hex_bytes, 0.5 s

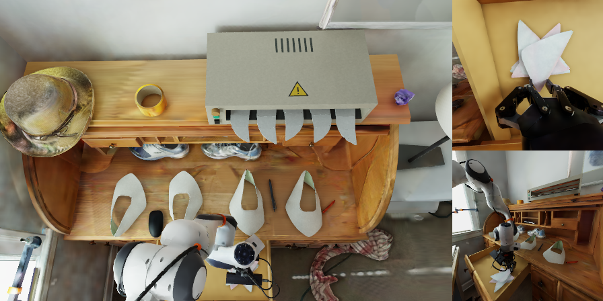R 34 1400 23, 0 100 -1, -100 0 7, 41. Camera 1435, -2 94 34, 100 2 0

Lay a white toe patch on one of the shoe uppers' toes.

84F71D25C8E589C9CCFFD
